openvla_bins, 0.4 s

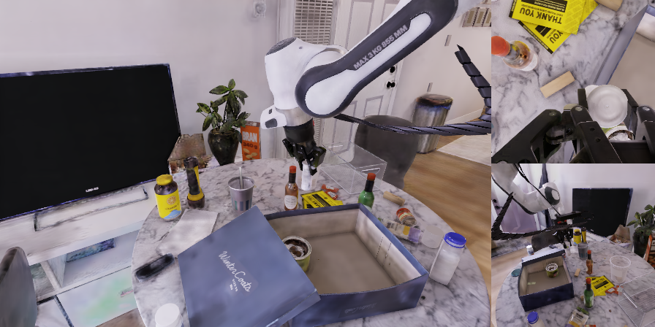R 179 13 727, 31 75 58, 57 34 -75, 35. Camera 583, -2 -90 -44

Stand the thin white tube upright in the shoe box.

151 151 113 128 128 128 0
